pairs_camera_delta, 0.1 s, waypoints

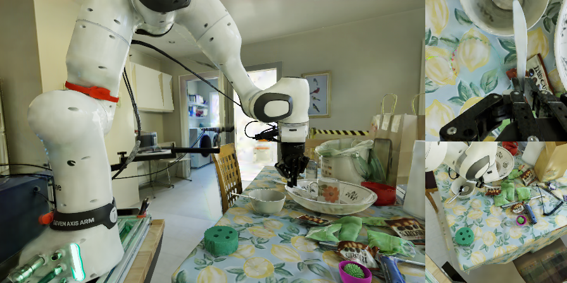R 271 141 699, 11 96 27, 90 -21 37, 8. Camera 355, -4 -100 -8

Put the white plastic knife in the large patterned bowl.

position x=+88 y=+4 z=+54 rotation rx=+1.1 ry=-1.7 rz=-3.0 grip=-8
